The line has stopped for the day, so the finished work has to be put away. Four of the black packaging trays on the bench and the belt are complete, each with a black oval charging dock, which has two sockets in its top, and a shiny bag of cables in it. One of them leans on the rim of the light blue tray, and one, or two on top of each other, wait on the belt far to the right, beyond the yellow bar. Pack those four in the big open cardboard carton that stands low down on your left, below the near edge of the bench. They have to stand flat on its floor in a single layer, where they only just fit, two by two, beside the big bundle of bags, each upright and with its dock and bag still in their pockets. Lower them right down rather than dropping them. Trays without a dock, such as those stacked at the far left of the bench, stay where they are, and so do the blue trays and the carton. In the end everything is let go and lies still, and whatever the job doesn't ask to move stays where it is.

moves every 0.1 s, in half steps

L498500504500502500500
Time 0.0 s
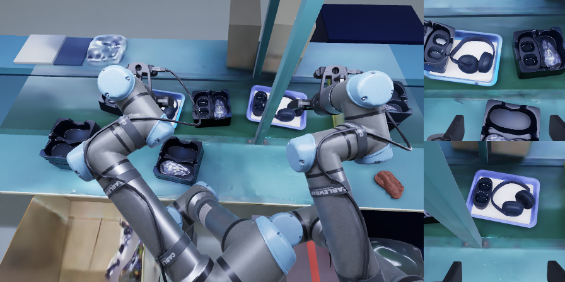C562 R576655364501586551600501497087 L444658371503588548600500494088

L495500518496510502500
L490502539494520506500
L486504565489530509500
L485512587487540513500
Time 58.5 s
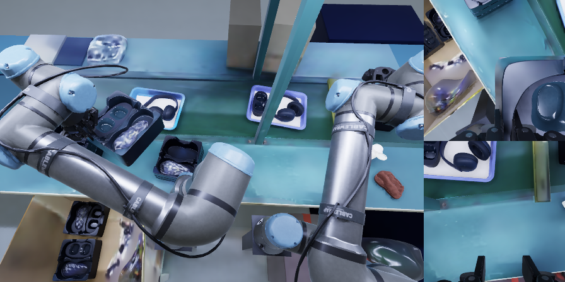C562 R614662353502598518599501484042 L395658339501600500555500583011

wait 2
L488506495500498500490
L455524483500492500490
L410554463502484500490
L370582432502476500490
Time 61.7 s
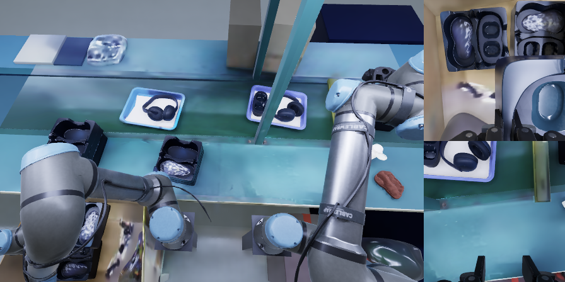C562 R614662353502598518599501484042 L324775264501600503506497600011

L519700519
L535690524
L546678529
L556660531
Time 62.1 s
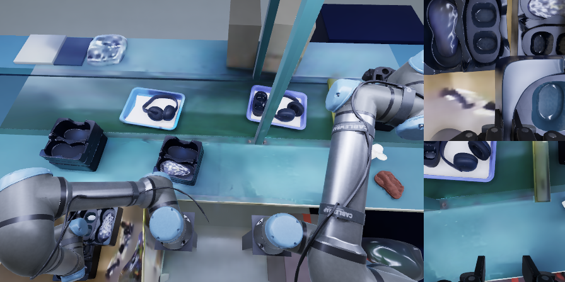C562 R614662353502598518599501484042 L330809268501600503506497600011

L562642534
L564622532
L562602530
L555578525
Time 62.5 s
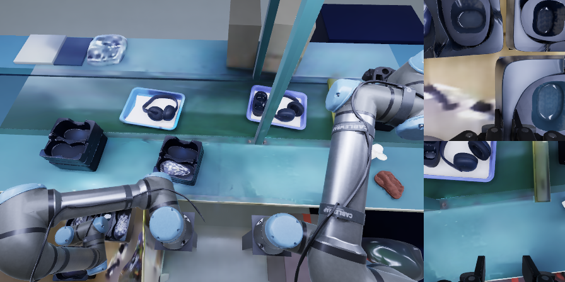C562 R614662353502598518599501484042 L340830273501600503506497600011

L545556521
L527534514
L514516507
L504504502
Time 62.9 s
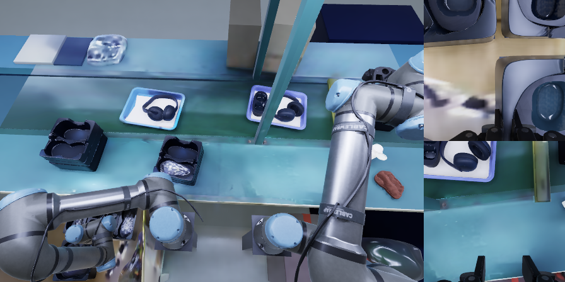C562 R614662353502598518599501484042 L345836275501600503506497600011

hold
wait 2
L500536508
L501602522
L504632528
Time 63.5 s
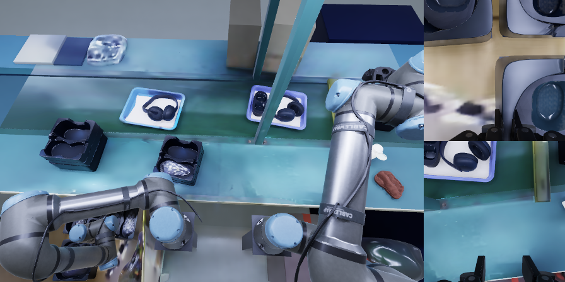C562 R614662353502598518599501484042 L345846278501600503506497600011

L505588518
L502526506
hold
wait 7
R504498506
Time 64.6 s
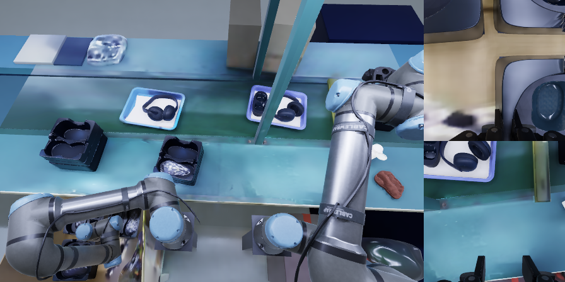C562 R614662353502598517599501484042 L346853279501600503506497600011

R514496529
R533492560
R553492595
R571496620
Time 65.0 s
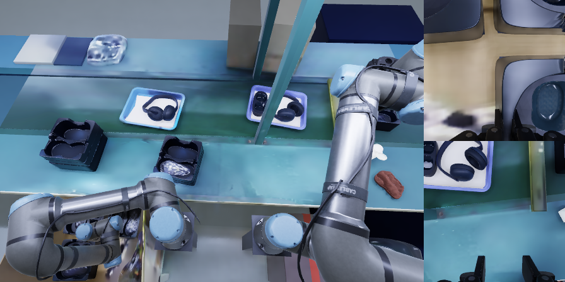C562 R620661365502598517599501484042 L345853279501600503506497600011

R590508645
R609524660
R626546673
R640570676
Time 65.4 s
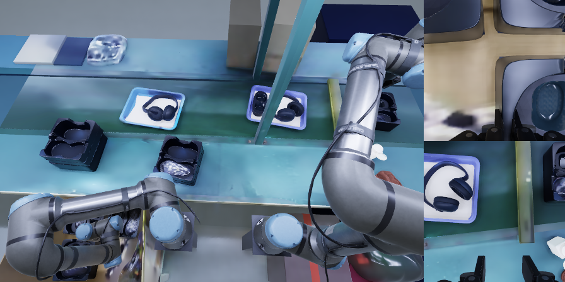C562 R640666394502598518599501484042 L345853279501600503506497600011

R650596673
R657620661
R658640645
R655654625
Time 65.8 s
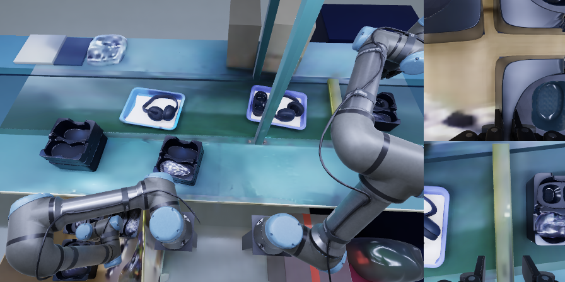C562 R669688423502598518599501484042 L345853279501600503506497600011

R646662602
R632660582
R613650561
R592630543
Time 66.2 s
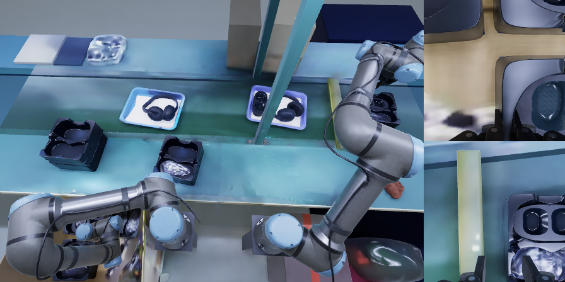C562 R692716437502598517599501484042 L345853279501600503506497600011

R567602528
R539564516
R518528507
R504506502
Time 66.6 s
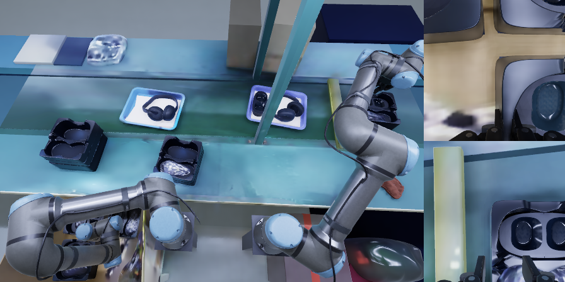C562 R699727440502598517599501484042 L345853279501600503506497600011

R500500500
hold
hold
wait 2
R497544512
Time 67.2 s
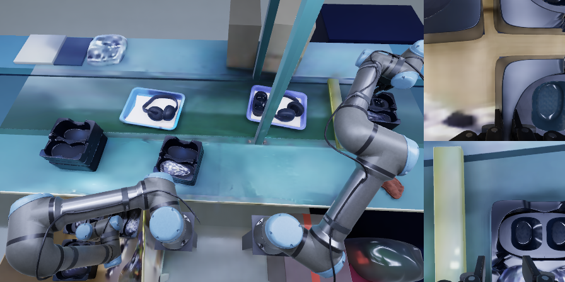C562 R699727440502598517599501484042 L345853279501600503506497600011

R492630528
R488668531
R489616517
R496538504
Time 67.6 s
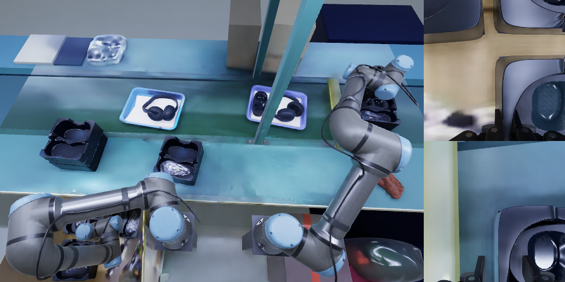C562 R697748444502598518599501484042 L345853279501600503506497600011

R498504500
hold
R500504500
hold
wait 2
